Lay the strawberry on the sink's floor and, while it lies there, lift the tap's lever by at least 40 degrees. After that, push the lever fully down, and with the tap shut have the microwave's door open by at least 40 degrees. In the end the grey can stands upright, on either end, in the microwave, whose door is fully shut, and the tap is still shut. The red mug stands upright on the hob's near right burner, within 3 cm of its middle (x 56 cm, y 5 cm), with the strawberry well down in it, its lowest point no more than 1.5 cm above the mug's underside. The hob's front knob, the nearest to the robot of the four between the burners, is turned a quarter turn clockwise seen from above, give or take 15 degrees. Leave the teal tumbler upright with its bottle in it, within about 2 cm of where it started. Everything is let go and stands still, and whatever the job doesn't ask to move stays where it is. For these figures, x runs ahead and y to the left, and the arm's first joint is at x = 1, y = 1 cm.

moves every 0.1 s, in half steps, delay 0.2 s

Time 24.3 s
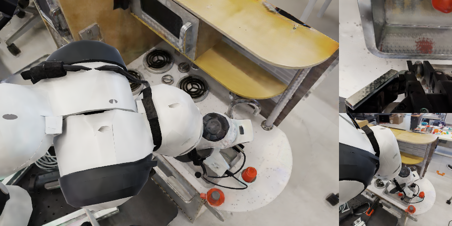C560 R552719349528591531427499568021e476579291

R511394518499506498490
R511402518499506498490
R511412518501506498490
R509424516501506496490
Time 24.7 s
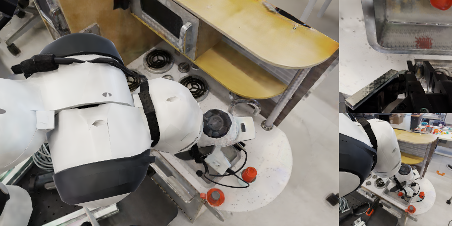C560 R552716349527591531426499568021e476576291

R506436515501508498490
R505442511501508498490
R503446512501508498490
R503446512501508498490
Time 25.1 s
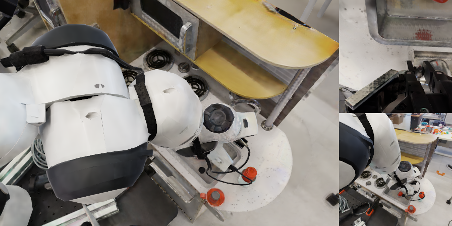C560 R553712350527591531426499567021e475573292

R503446510501508498490
R503448510501508498490
R500460508501508498523
R500472506501508498523
R500472506501508498523
R495476504500506500514
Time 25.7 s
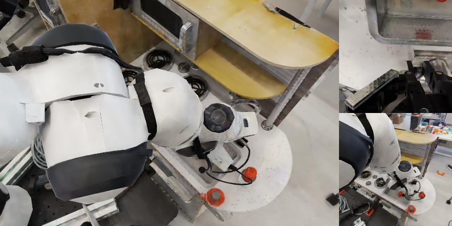C560 R554711350528591531426500568025e475573292

R493458496501508502500
R493438490501508502500
R493422490501508502500
R491412490499508504500
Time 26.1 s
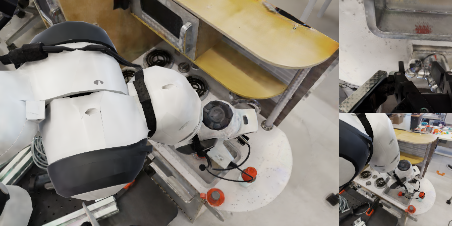C560 R554710352529590531426500567044e474572293

R489434497500508506460
R488460501498508509460
R486490502498506509460
R486510502498506507475
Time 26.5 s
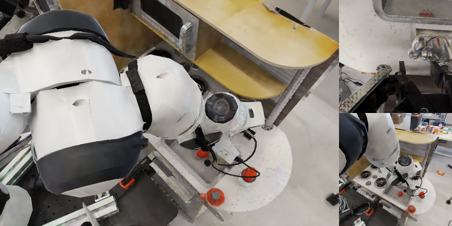C560 R558702353531589532426502568033e473568293

R484522494498508507492
R483530486498508507500
R481532476499508504500
R482532472499508504500
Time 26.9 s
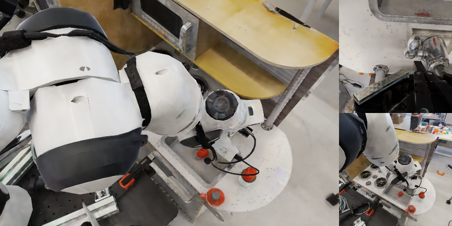C560 R556703354530590532426501567000e473568293

R484530473501508502500
R484530473501508502500
R487528477500506500500
R489528478500506500500
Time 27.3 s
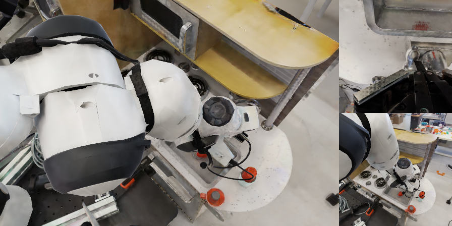C560 R554709352528591531426500568000e474571293

R495520483
R500514485
R503510489
R505506490
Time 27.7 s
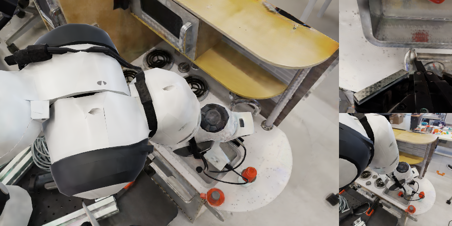C560 R552714351528591531427500569000e475574293

R505506490
R504506491
R504508493
R504508493
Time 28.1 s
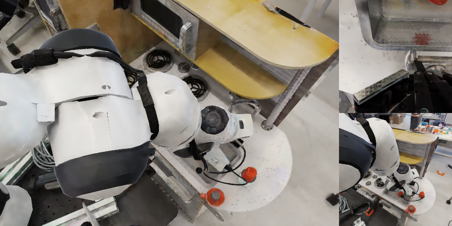C560 R552716351528591531428499569000e475576294

R505510494
R507514494
R507514494
R507514494
R507514494
R507514494
R507514494
R507514494
R507514494
R507514494
R502492491
R498472486
R485444456497510505500
R473418427493516510500
R460420399489524518500
R447430380486530525500
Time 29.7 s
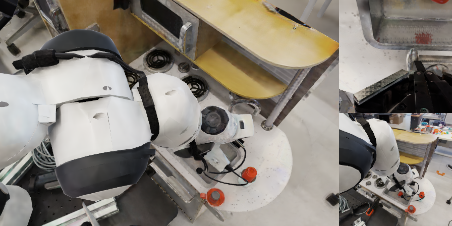C560 R553715350529591531428500569000e475575293

R437446377485532527500
R433458378485534527540
R434466380485536527540
R436468385485536527540
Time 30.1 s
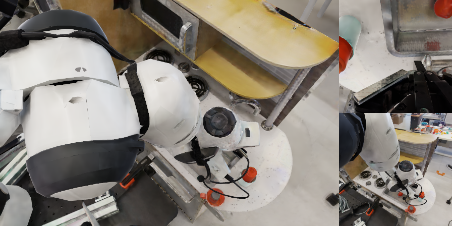C560 R551709337525594523435499576001e473566291

R439468389485536527540
R439464391485536527540
R441462396486536525540
R449464423489528520529
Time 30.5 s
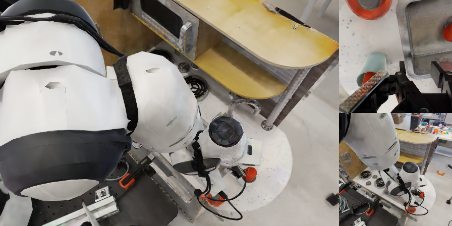C560 R546709321517598513446498584048e470560290

R452464435490526517516
R452466443492524517500
R455468444492524515500
R456468448494524514500
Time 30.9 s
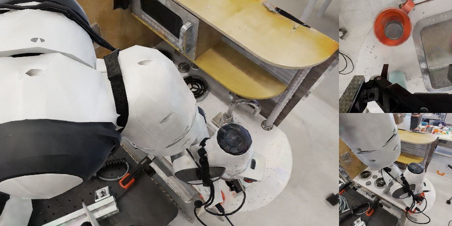C560 R543708310510599507455498589084e469556290

R460466462495520510500
R461466467496518509500
R463466471496518509500
R462466469496518509500
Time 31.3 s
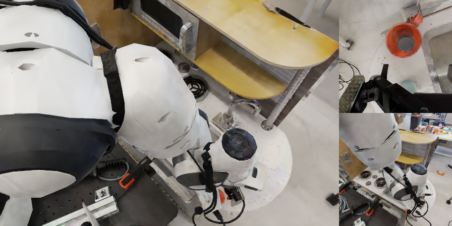C560 R542708305506600503460499592084e468555290

R462466469496518509500
R463468473498516509500
R464468475498516509500
R464468475498516509500
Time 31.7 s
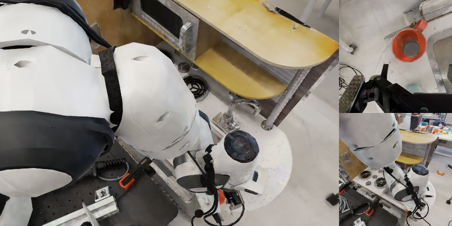C560 R541708302504600502463500593084e468555290

R465466479498514507500
R468466484498514507500
R469466488499512504500
R468468490499512504500
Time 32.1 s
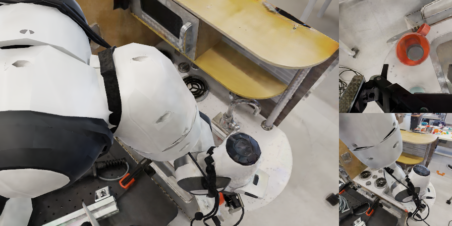C560 R540708300502600501464500593084e468555290

R470468490499512504500
R470468490499512504500
R473470491499510504500
R478474496501506502500
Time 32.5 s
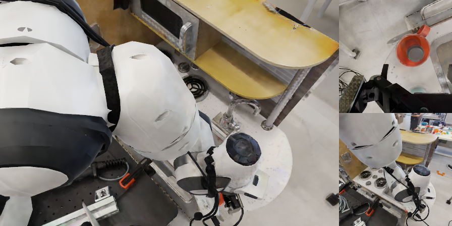C560 R539707299501600500466500594084e467554290

R487482498
R493492498
hold
R504508499
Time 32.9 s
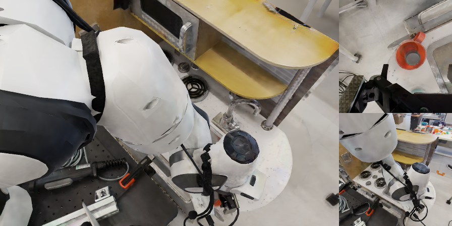C560 R536703299500600500470500595084e465550290

R506510500
R508508500
R508508500
R508508500
R508508500
R508508500
R508508500
R508508500
R506506500
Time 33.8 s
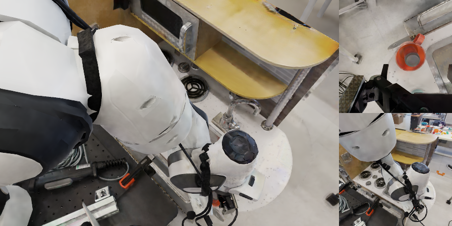C560 R535703298500600500470500595084e464549290

R504504501
hold
hold
hold
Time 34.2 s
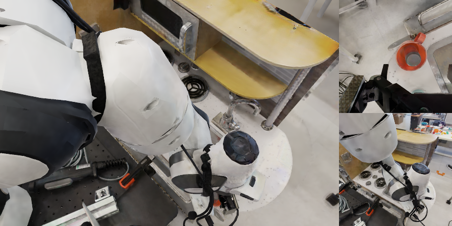C560 R536704298500600500470500595084e465550290

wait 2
R501520502
R501540502
R500558500
R502566499
R506564498
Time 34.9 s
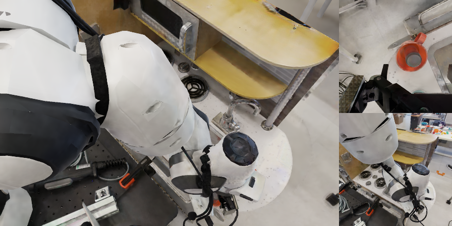C560 R536706298500600500470500595084e466552290

R508554500
R509542502
R507530502
R507524502
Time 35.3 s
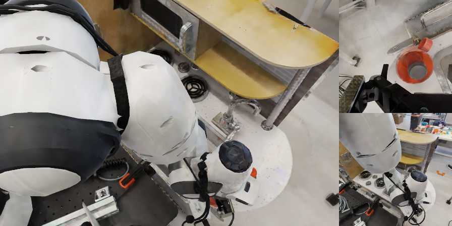C560 R535715298500600500470500595084e469558291

R505520503
R505516503
R502518501
R502520501
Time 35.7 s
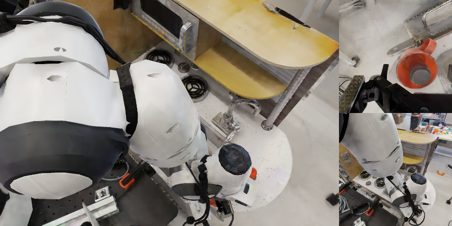C560 R536718298500600500470500595084e471561291

R502516501
R502510501
R502506501
hold
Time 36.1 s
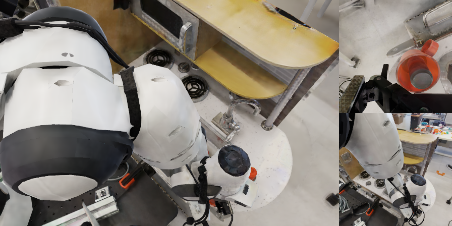C560 R536720298500600500470500595084e472563291

hold
hold
R501502502500500500460
R500502500500500500460
R500502500500500500460
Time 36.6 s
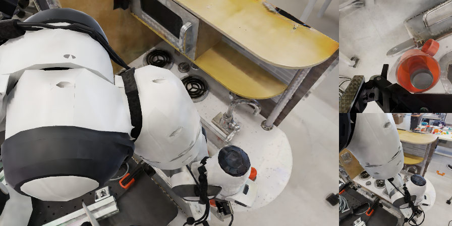C560 R536721298500600500470500595083e472563291

R500502500500500500460
R500502500500500500460
R500502500500500500460
R500502500500500500460
